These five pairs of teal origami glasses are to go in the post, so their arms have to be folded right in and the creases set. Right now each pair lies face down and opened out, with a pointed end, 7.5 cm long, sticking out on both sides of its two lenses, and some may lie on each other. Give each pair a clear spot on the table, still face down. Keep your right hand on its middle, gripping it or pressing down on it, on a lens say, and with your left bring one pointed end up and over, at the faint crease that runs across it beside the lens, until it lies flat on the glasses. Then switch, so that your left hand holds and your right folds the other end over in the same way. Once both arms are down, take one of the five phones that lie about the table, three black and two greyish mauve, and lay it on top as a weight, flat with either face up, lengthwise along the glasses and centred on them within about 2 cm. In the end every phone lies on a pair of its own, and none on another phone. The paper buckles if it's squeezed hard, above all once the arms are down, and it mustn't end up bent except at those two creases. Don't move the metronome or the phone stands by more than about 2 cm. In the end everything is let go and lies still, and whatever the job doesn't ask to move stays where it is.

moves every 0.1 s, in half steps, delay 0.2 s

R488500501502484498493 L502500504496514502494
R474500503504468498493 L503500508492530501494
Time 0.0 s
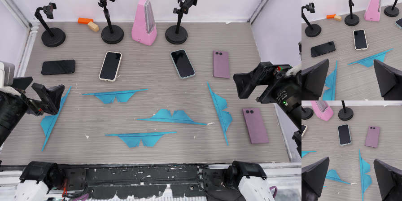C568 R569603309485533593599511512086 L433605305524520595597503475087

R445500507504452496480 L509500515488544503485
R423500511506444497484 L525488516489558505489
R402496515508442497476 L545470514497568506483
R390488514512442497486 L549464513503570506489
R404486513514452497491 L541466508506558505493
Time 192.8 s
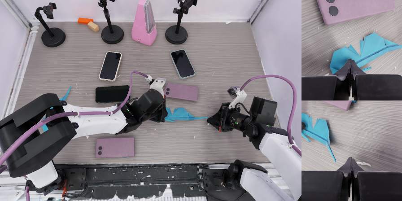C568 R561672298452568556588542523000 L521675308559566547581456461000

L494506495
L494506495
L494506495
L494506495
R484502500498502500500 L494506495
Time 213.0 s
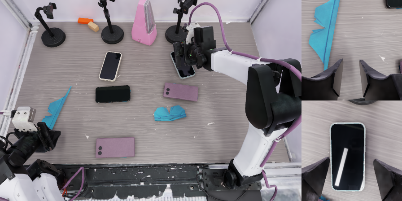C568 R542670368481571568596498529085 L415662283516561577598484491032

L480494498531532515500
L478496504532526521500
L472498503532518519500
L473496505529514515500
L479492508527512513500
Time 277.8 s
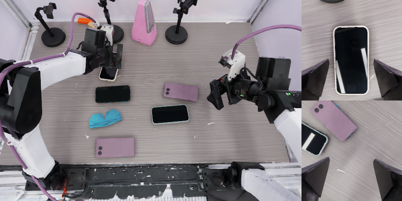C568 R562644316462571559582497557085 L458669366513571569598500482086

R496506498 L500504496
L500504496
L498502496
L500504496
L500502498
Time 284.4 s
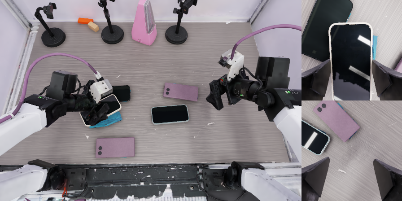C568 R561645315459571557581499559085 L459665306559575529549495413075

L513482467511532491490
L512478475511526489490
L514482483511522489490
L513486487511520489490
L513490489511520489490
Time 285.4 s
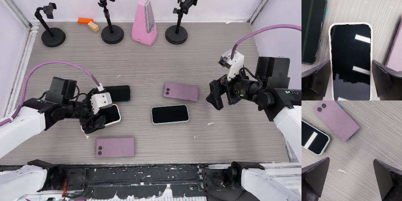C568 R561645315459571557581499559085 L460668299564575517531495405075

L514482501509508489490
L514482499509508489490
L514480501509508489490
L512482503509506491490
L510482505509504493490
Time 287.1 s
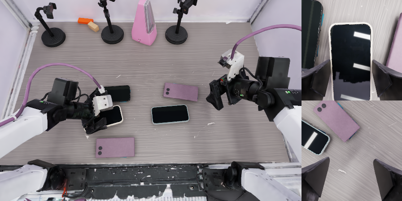C568 R561645315459571557581499559085 L462670299567573515525496403075

L492520503499496512512
L492516503499496510511
L490518497495496512500
L490494499503496508500
L492468503514496505500
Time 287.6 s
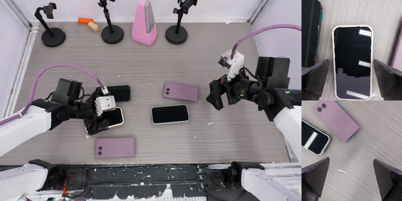C568 R561645315459571557581499559085 L463671300566574516525499403086

L492430503512496505500
L492400499508496505500
L482382502497494506500
L471374505491494505500
L443410507485492505500
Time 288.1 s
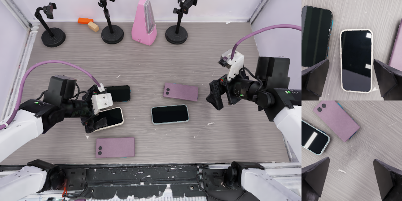C568 R561645315459571557581499559085 L463657302567571523525508404086

L423446507482492504500
L419478502480496502500
L429496503480500500500
L441498504484504496500
L451496505488506495500
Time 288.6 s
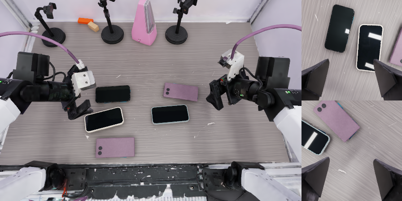C568 R561645315459571557581499559085 L450644309564572527534505406086

L461494504492506495500
L472492503494506495500
L484494498494506495500
L488492499494504495500
L488494501492504495500
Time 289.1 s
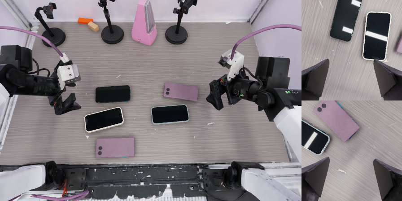C568 R561645315459571557581499559085 L441645312565572525534502406086

L486492503492502495500
L486492503492500495500
L488494501492500495500
L488492499492500495500
L490494499492500495500
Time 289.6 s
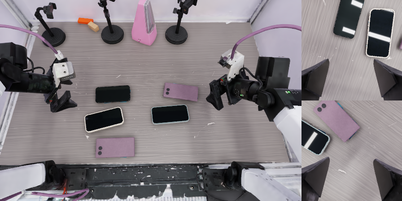C568 R561645315459571557581499559085 L438644314566571525534501406086

L494494495492500495500
L501494494494502495500
L503492492494502495500
L503492494494500495500
L503494494492500495500
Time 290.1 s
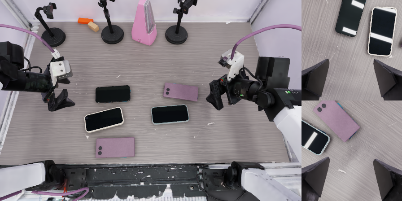C568 R561645315459571557581499559085 L436644314566571525534501406086

L503494494494500497500
L502498496
L503500494
hold
hold
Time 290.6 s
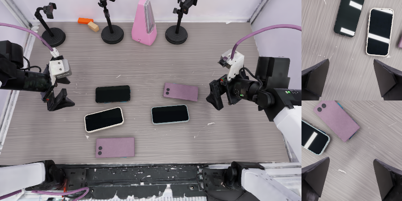C568 R561645315459571557581499559085 L436644314567571523534498406086

hold
hold
hold
hold
hold
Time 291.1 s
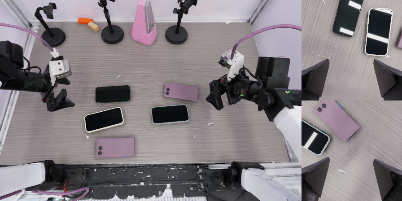C568 R561645315459571557581499559085 L437644313567571522534497406086

hold
hold
hold
hold
hold
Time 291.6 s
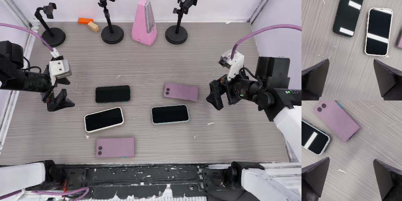C568 R561645315459571557581499559085 L437644313567571522534497406086

hold
hold
hold
hold
hold
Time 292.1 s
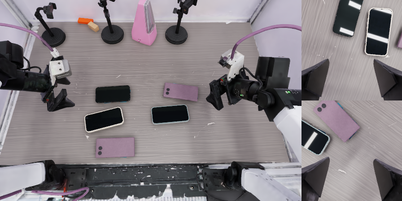C568 R561645315459571557581499559085 L437644313567571522534497406086

done
